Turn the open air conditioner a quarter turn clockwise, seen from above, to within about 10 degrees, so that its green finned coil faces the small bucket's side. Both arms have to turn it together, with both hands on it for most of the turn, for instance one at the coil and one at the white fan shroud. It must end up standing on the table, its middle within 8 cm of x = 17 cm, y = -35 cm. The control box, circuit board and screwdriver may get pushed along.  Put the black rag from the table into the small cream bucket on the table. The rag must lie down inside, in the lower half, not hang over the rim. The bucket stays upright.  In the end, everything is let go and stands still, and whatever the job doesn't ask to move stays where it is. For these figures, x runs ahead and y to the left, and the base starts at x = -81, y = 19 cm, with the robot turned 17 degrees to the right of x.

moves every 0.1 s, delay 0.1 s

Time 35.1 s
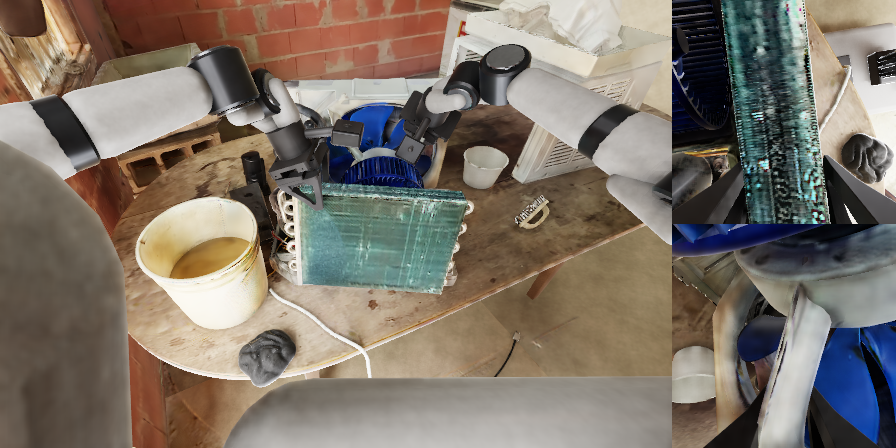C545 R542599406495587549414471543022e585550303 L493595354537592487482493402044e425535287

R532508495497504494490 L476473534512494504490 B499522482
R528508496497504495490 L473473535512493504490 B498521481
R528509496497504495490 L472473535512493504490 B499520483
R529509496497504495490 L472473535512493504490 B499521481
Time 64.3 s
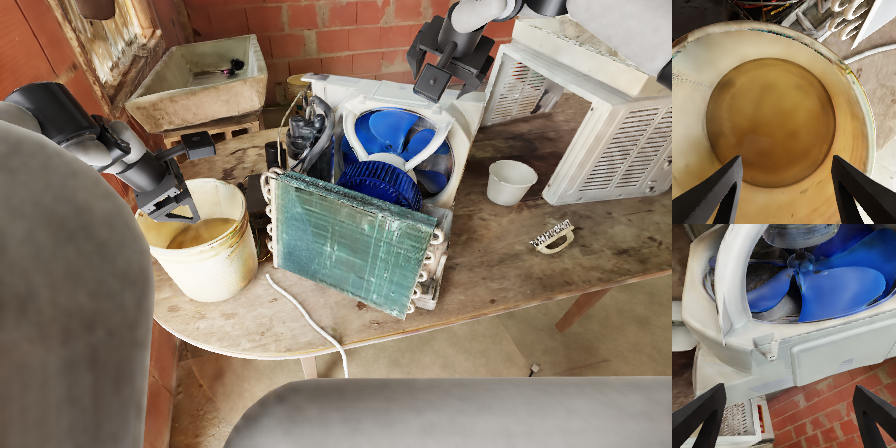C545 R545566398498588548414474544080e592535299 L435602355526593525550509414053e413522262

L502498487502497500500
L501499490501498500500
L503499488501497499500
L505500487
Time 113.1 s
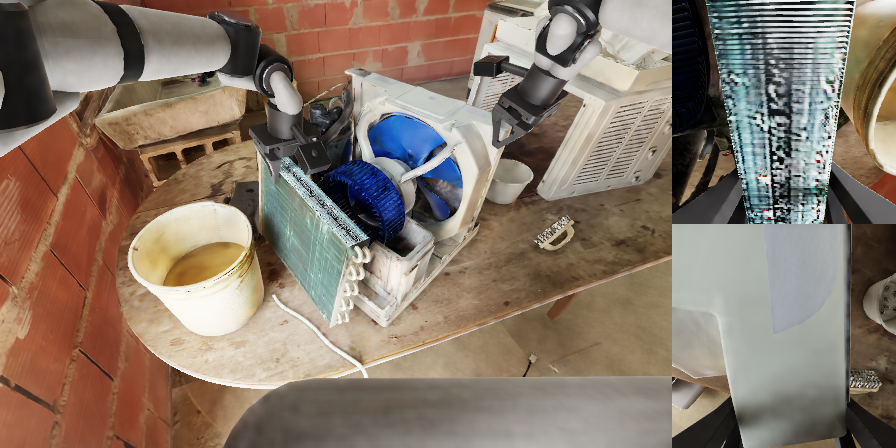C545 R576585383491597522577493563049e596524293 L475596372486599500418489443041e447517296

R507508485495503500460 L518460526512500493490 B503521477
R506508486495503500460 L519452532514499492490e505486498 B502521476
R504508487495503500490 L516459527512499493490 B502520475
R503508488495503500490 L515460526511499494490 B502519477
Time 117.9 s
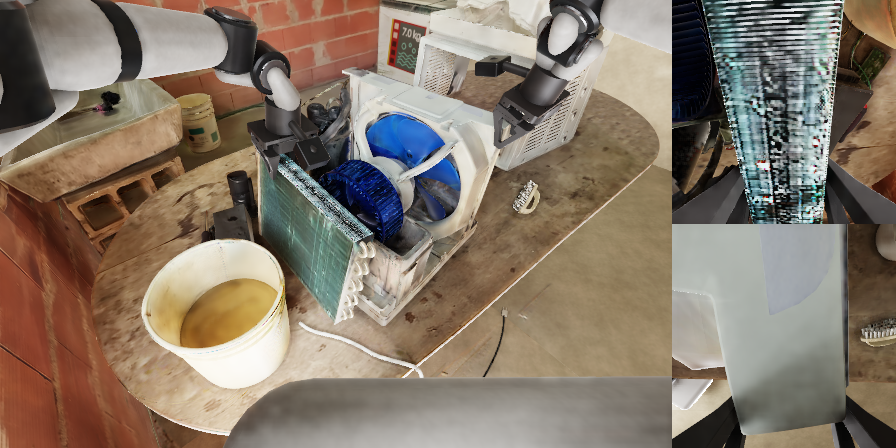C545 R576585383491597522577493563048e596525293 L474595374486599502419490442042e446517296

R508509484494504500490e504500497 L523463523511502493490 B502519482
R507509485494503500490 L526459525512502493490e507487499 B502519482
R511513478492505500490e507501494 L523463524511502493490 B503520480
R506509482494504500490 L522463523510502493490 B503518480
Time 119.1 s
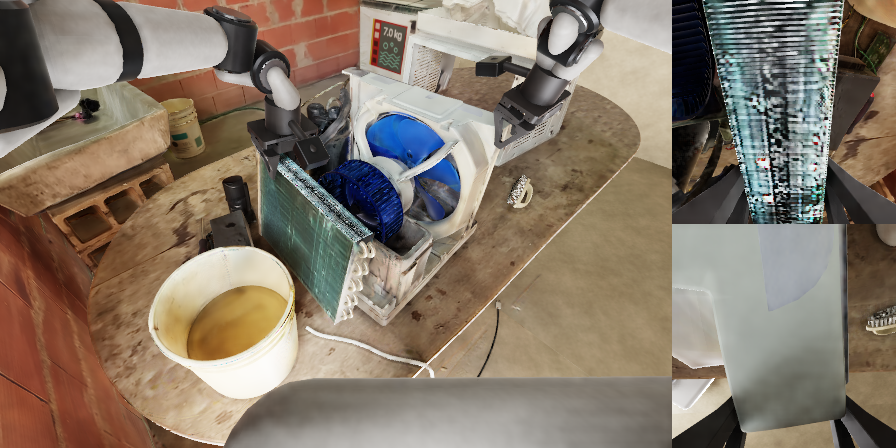C545 R577585382491597522578493563048e596525293 L474595374486599502419490442042e447517296

R505508488495502500490 L522463523511501493490
R505508488495502500490 L522463523511501493490
R504507489495502500490 L520466521510501493490
R504507490496502500490 L519468520509501494490
R503505492497501500490 L515474516508501495490
R502503494 L511480511506501496490
R501502496498501500490 L507486508504500498490
R501501498499500501490 L504491504502500499490
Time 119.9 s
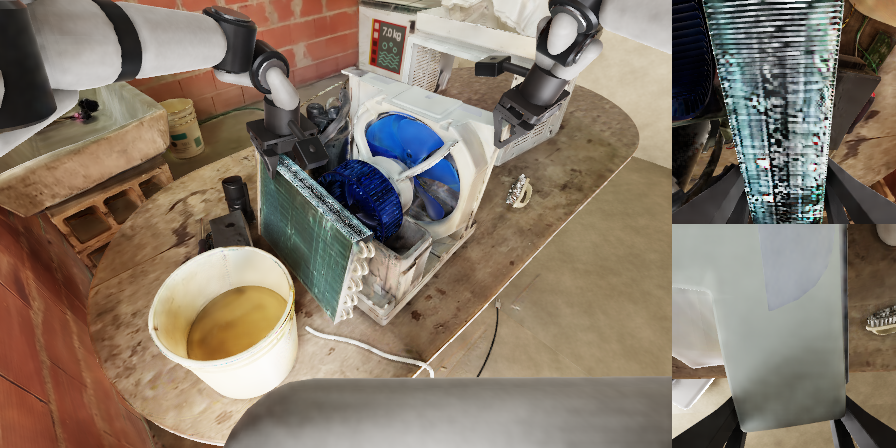C545 R576585383491597522577493563048e596525293 L473595374486599502419490442042e446517296

R501500499499500500516 L503493503502501499517
R501499499499500500516e497492499 L502495502501501500517
R502498498499501500526e498491498 L503493502501501500526
R501494499500501501515 L502494500500500500514
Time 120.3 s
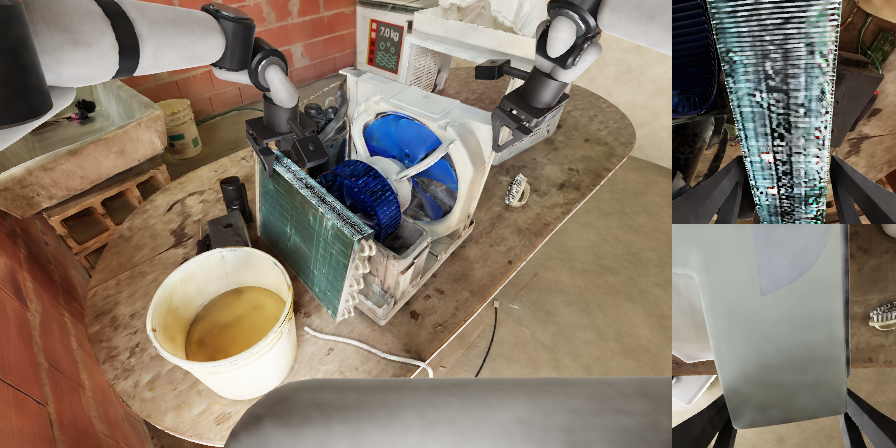C545 R577587382491598520578494563064e595524293 L473594374487599503419491442058e446516295

R500487499501500501507 L503488500500500500507
R500483497 L503483500
R501476494500500500507 L504475499
R501470492500500500507 L505470498
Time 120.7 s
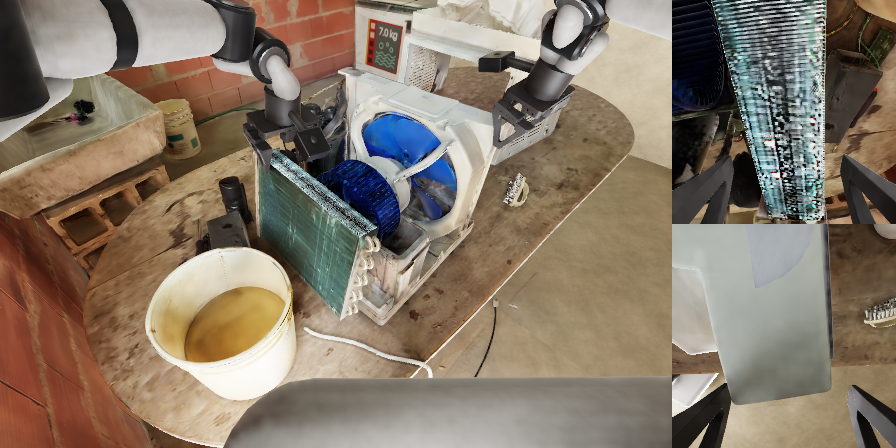C545 R577582382491597522578493563075e595521292 L474590374486599503419491442068e447514295

R502467489 L502466494
R502465487 L500465490
R500466487 L498467486
R498468487e496476487 L496470484
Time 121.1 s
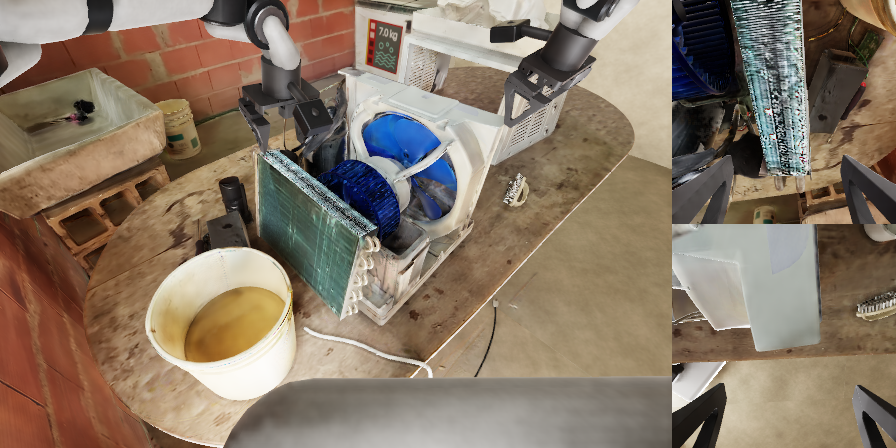C545 R577569379491597522578493563080e595514289 L476578372487599504419491442068e446509291

R498477489e496480489 L495478487
R499482492 L494485490
R501490495 L497493494
R501498496 L498498496
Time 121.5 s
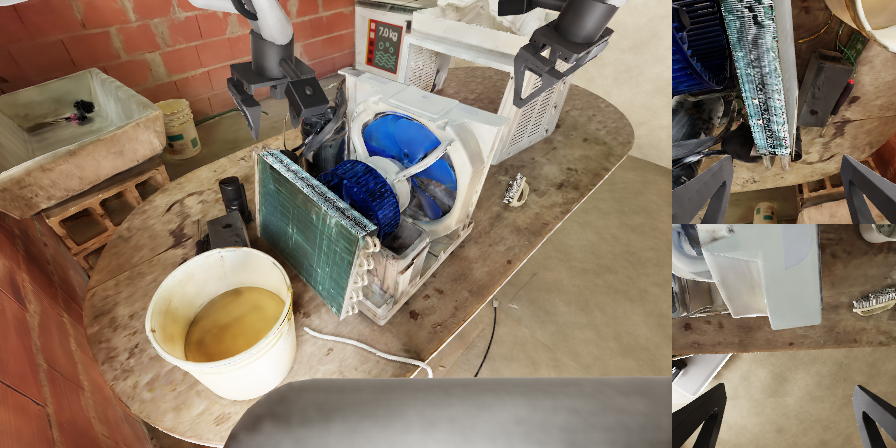C545 R577560376492597523577492563080e594508286 L474570368487599504419492442068e444504287

R500501496 L499499497
R499501496 L499499498
R500501497 L500499498
R500501497 L499499498
R500500497
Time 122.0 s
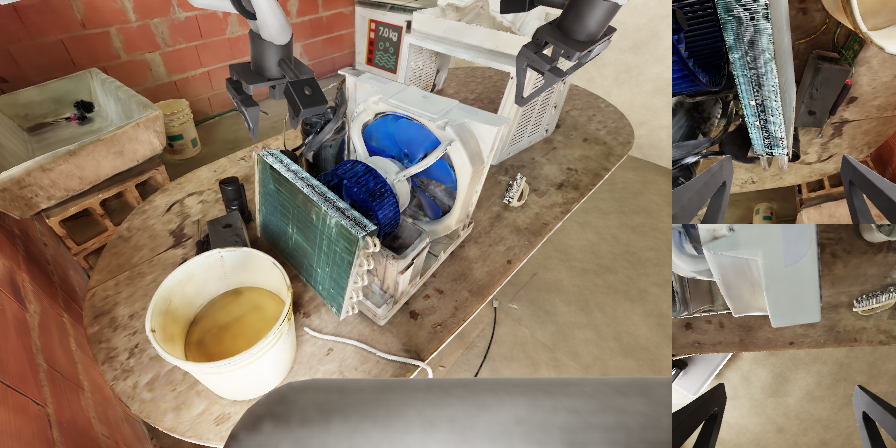C545 R577561376491597522578492563080e594507285 L474570367487599504419491442068e443504286

R500500498
hold
hold
hold
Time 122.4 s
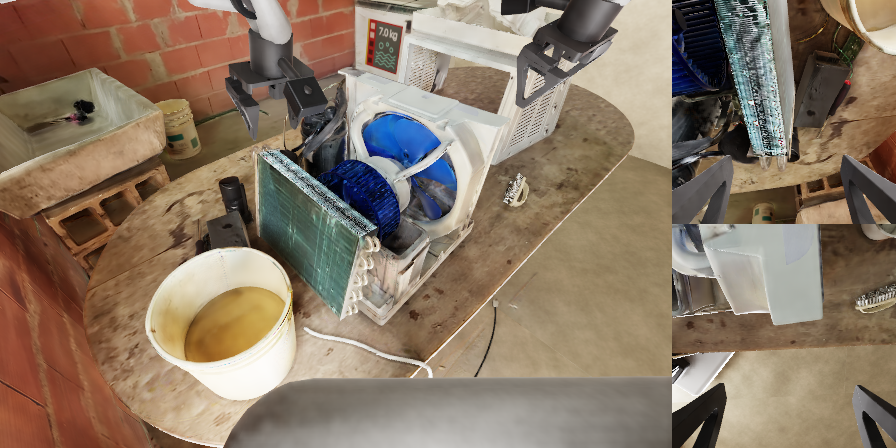C545 R577561375491597522578493562080e595507284 L474570367486599504419491442068e443504286

R498502494500499501494
R496504488500498502494
R495508479502497502490
R494512472502496503494
R497509478501497502500
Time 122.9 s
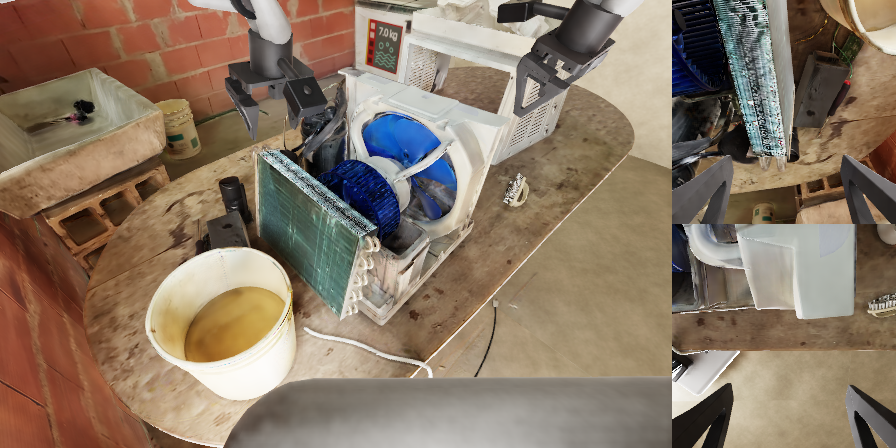C545 R573563368487597521575495566069e599508281 L474570367486599504419491442068e443504286

R498508480502497502493e513496480
R493508476504496503493e514495475
R491512469503495503500
R497506482503497502500
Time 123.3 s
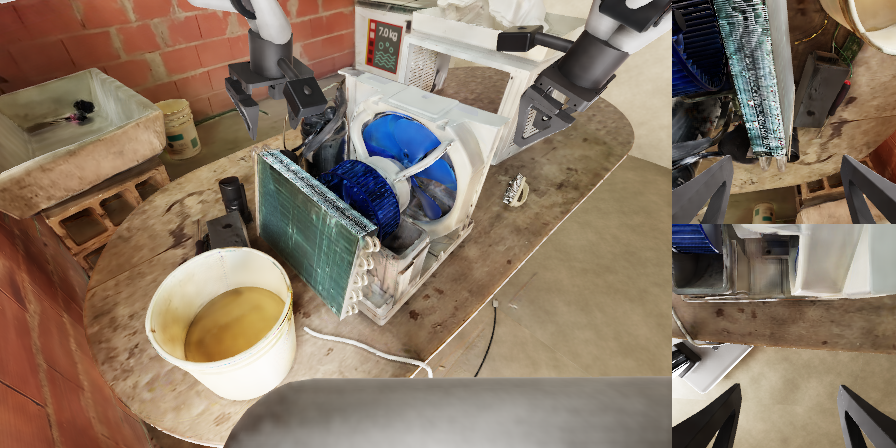C545 R569568356481596522571498571061e605507272 L474570367486599504419491442068e443504286

R497508481502497502494
R493510476503496503494
R489513468502495504500
R496508481502497503500
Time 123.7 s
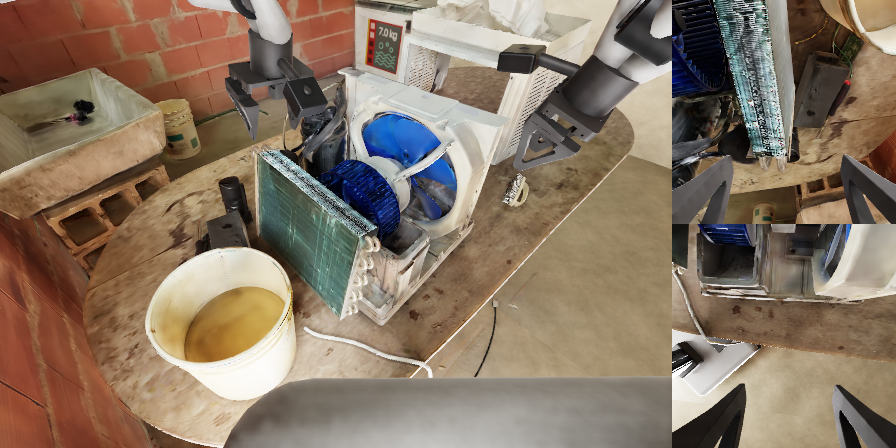C545 R565572344475594523565499576055e610506262 L474570367486599504419491442068e443504286

R496508481502497502494
R492510476503496503494
R489513469502495504500
R496507483502497502500
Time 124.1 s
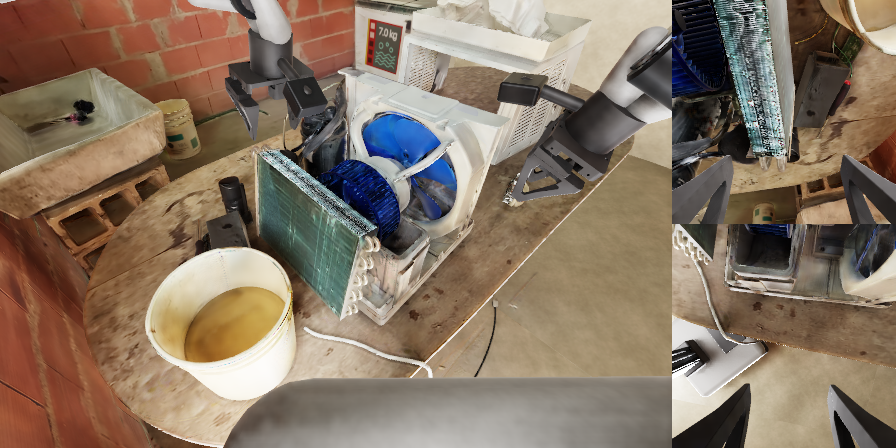C545 R561576335470593522561500579049e612506254 L474570367486599504419491442068e443504286

R496511485503497502500
R492517481504495503500
R489523473502495504500
R491524481503496503494
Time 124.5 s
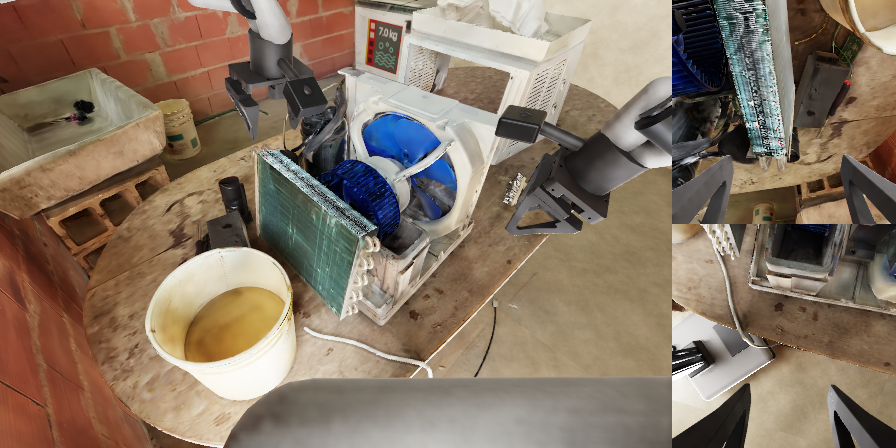C545 R557582326464591522555502583049e613506247 L474570367486599504419491442068e443504286

R491526486503496503494
R490529486503495503500
R494518492502497502500
R494519493502497502500
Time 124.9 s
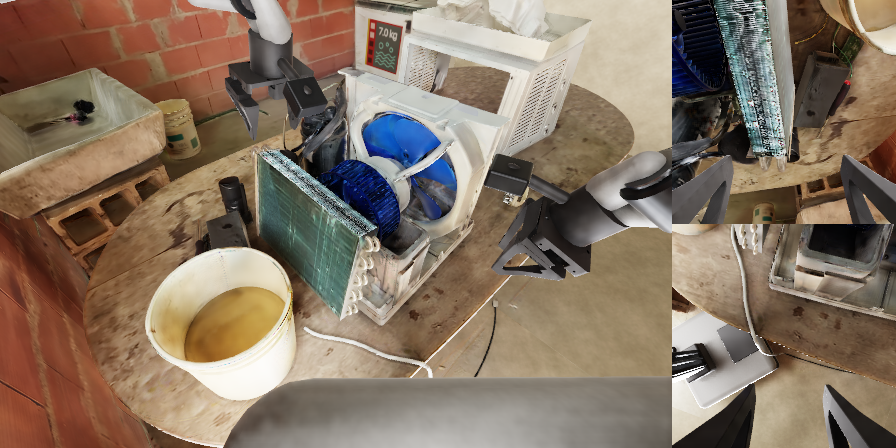C545 R553593318459589521550502587043e614509244 L474570367486599504419491442068e443504286

R491525493503496503500
R489534487501496503500
R492522492501497502500e498503509
R491521494503496503494e497503511
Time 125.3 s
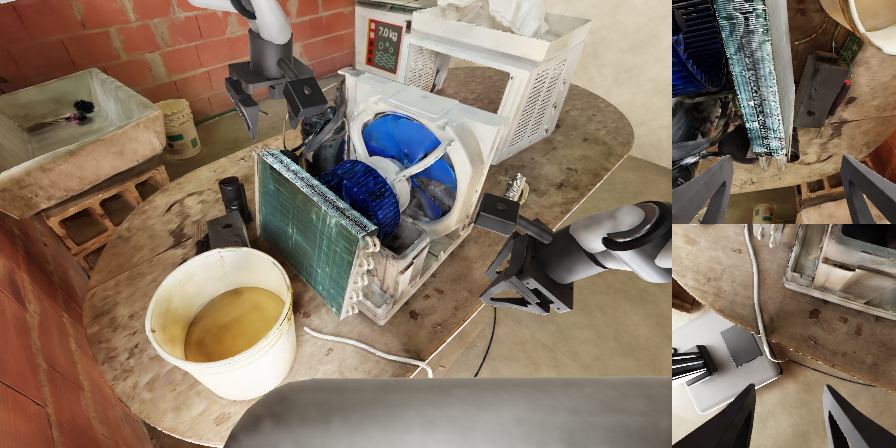C545 R550603313455587520545503589043e615512246 L474570367486599504419491442068e443504286

R491522498505495502494
R488528495504494503500
R491524492501496502500
R492524494501498502500
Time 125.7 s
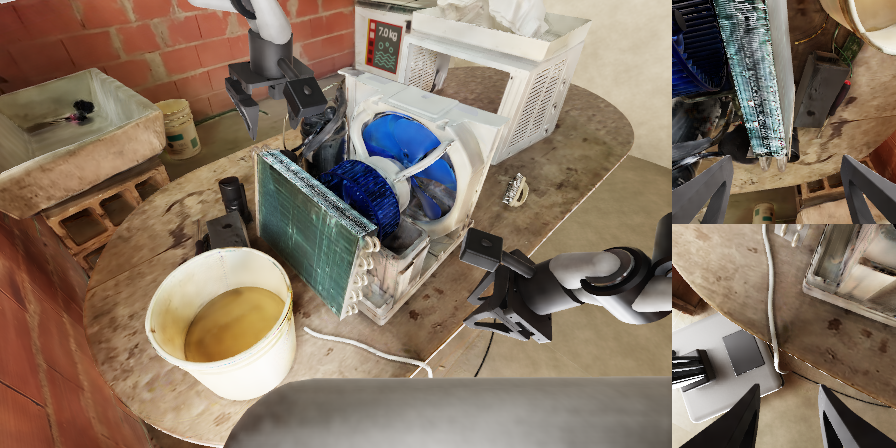C545 R546614309450584519539503592037e614516252 L474570367486599504419491442068e443504286

R488527496503497502500
R486535491502496503500
R490523493501497502500
R489521499501498501500
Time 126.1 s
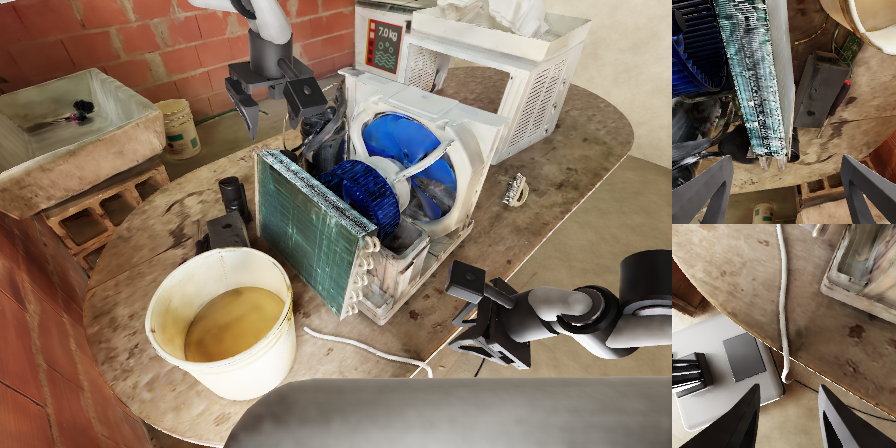C545 R542624306447582519536502593037e615522259 L474570367486599504419491442068e443504286

R484526504502498501500
R481532502501497502500
R485520502501498502500
R488515506
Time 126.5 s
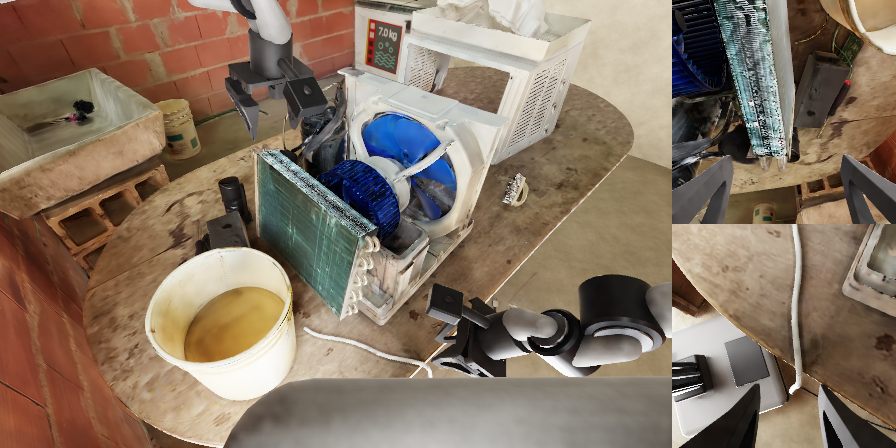C545 R537634305445582517533502594037e614531267 L474570367486599504419491442068e443504286

R487514508
R488514508
R489511505
R494510507
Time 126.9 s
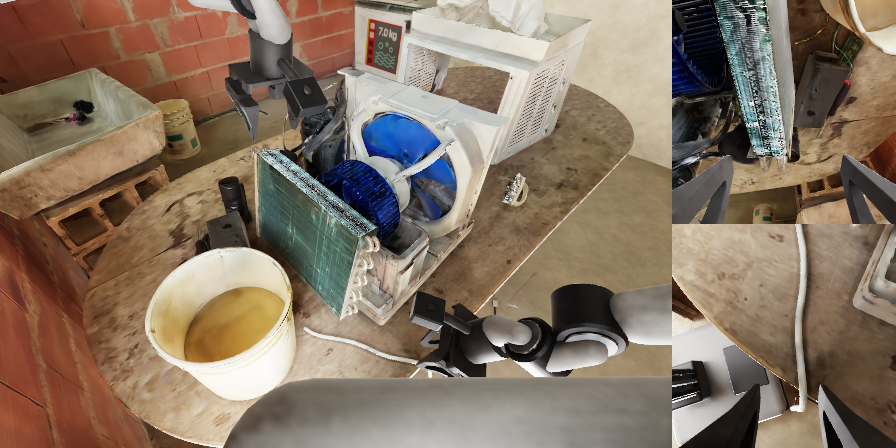C545 R532639307444581518532502595037e612537272 L474570367486599504419491442068e443504286

R496508506
R496506505
R496506506
R496506507
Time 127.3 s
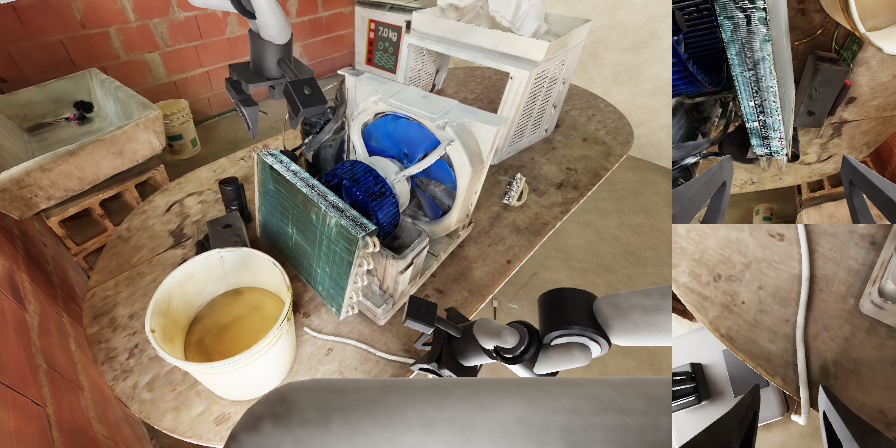C545 R530642307444581517532502595037e611540274 L474570367486599504419491442068e443504286

R496507505
R497505505
R499503505
R500501506
